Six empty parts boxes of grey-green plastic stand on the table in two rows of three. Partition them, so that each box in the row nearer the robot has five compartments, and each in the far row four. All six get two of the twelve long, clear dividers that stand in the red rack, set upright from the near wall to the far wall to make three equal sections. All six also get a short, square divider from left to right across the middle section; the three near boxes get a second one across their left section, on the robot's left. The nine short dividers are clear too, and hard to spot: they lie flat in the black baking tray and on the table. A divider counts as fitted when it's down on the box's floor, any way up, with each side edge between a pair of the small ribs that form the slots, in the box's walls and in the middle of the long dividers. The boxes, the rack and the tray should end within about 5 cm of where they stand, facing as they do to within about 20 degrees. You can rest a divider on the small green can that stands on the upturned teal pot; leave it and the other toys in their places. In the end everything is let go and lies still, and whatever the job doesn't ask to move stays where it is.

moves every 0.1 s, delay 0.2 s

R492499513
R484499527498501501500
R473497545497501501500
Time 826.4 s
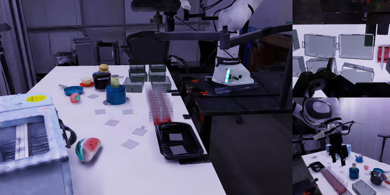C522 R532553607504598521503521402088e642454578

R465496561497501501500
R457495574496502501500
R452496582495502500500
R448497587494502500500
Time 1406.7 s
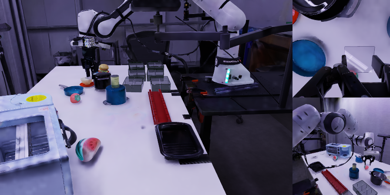C522 R423602574499600500569501428048e534493585

R578469474500535502490
R574472479500531502490
R561484486500525503490
R549496490499520503490
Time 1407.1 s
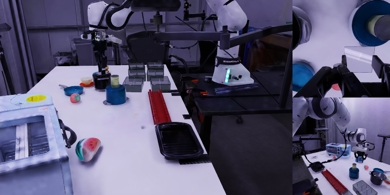C522 R441594563501600500541500409048e545476581

R533505496499514504490
R521510500499509504490
R512505501499505504490
R507498501499504503490
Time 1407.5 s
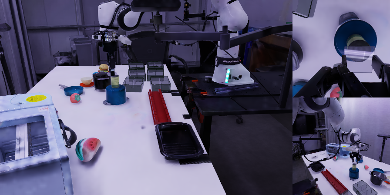C522 R453595559501600501525501403048e552468579

R506496501499503503490
R506496501499503503490
R506496501499503503490
R506496501499503503490
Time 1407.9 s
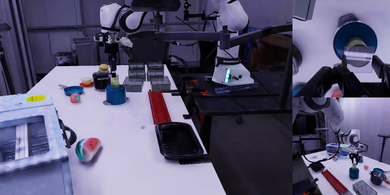C522 R454597559500600501523501403048e552468579

R507496501
R506496501
R506496500
R504496500
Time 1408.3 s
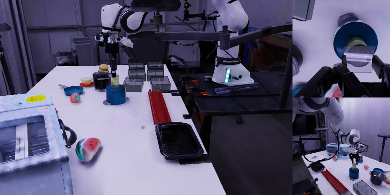C522 R454597560498600500521501402048e553467579

R502496499
R499496499
R498497499
R497498499
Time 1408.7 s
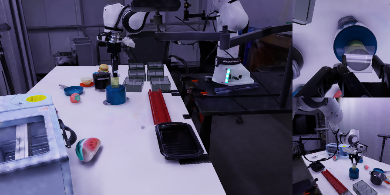C522 R456596560498600500520501402048e554466578

R498499499
hold
hold
hold
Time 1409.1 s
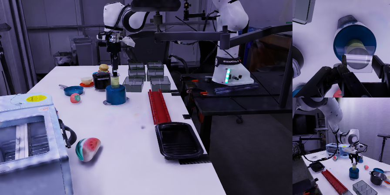C522 R456595560497600500520501402048e554466578

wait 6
R499502500
R499504500
R499504500500500499522
R499504500500500499522
R499504500500500499522
R499504500500500499514
R499504500500500499505
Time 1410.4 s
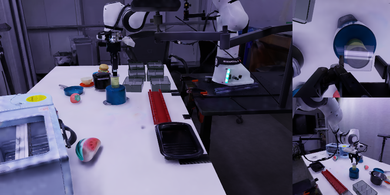C522 R456595560497600500520501402061e554466578

R499504500
R499504500
R499502500
hold
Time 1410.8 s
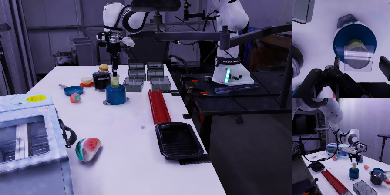C522 R455596560497600500520501402070e554466578

hold
hold
hold
R504500501498499508500
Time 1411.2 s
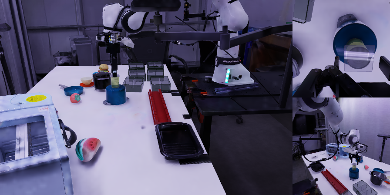C522 R455596560498600500520500402070e553467578

R506501502497499515500
R510502503495499522500
R517500505495500525500
R522496507495500526500
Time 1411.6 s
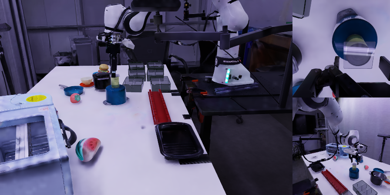C522 R453598559490599498520500402070e554466578

R524493508495500526500
R524492507495499526500
R524491506495499527500
R523491504495499527500
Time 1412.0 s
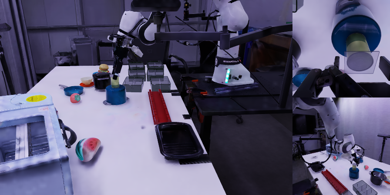C522 R455600560465594493519499402070e556464579

R522493502495498527500
R518495499497498518500
R513498499498498511500
R507496498500498506500
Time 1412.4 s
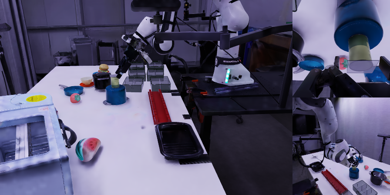C522 R459599562442581489519499402070e555465579

R504492498500498504500
R504492499500498504500
R504492499500498503500
R506494499501498502500
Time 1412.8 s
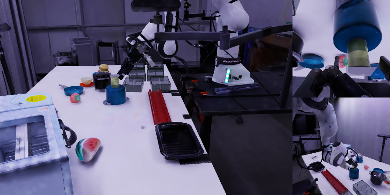C522 R460600561439578488519499402070e553467578

R506496499
R505497500
R503496500
R502496501
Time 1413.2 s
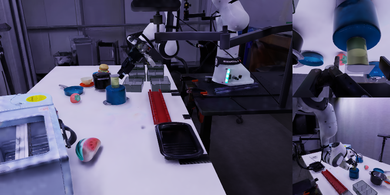C522 R461599561437577487520500402070e553467578

R501497501
hold
hold
hold
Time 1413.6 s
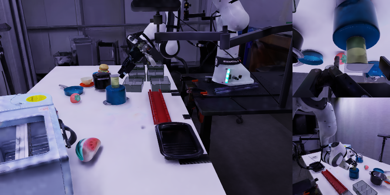C522 R462598561437576487520500402070e554466578

hold
hold
hold
hold
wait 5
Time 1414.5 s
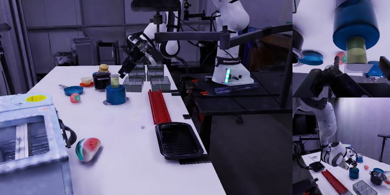C522 R462598561437577487520500402070e554466578

hold
R498500500500500500465
R498500500500500500465
R498500500500500501468
R498499500500500501477
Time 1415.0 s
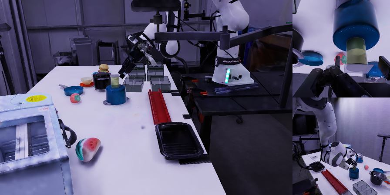C522 R462598561437577487520500402063e554466578

R498499500500500501486
R498500500500500500487
R499500500500500500487
R499500500500500500487
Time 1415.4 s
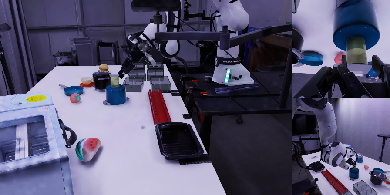C522 R462598561437577487520500402048e554466578

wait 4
R500494500
R500487500
R502482510500503497490
R504478520500506495490
R507482538500513491490
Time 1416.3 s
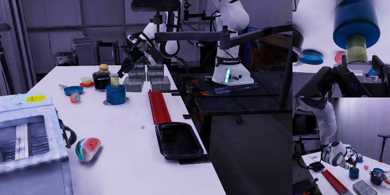C522 R461597561437577487520501402048e555465578

R510487550500518489490
R513494561499525485490
R516498565498530483490
R515499562496533482490
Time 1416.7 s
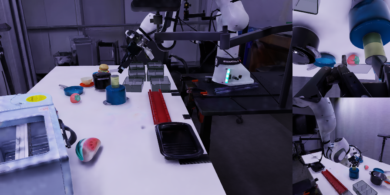C522 R461594573443582496510501400048e561461579

R512499556494534483490
R509500550492535484490
R507501549491536484490
R506502548490537485490
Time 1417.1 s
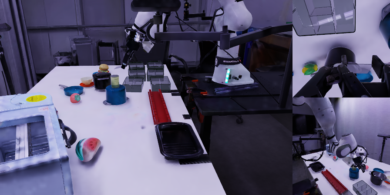C522 R466594595461592509478501402048e566458577

R504504547490537486490
R501506546489537487490
R500509545489538487490
R498511545488538488490
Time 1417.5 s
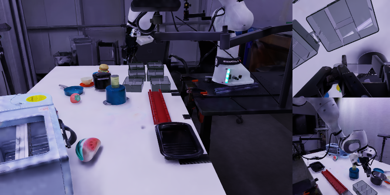C522 R470593611480598510446498416048e566457578

R497512545487538489490
R496512544486538491490
R495512544486538492490
R495512543485538493490
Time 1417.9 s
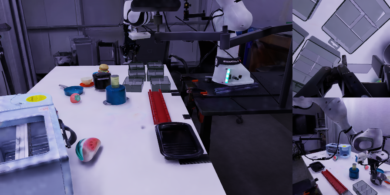C522 R472594625495600502419497441048e561461581

R495512542484538494490
R494512542484538496490
R494512542484538497490
R493512541484538499490
